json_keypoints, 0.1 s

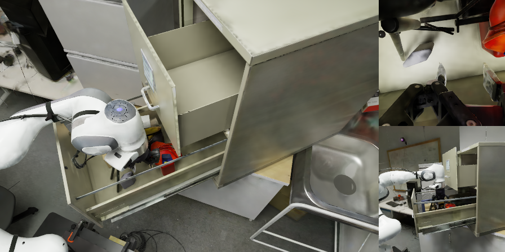R 432 -144 280, 3 3 -100, 58 -82 0, 58. Camera 156 -453 1107, 51 22 -83, 39 -92 -1
{"arm": {"points": [428.4, -147.2, 400.4, 409.3, -112.1, 280.6, 454.4, -176.2, 280.3]}}

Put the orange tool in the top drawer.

{"arm": {"points": [422.1, -144.4, 369.8, 396.7, -84.8, 254.7, 449.5, -181.4, 246.0]}}
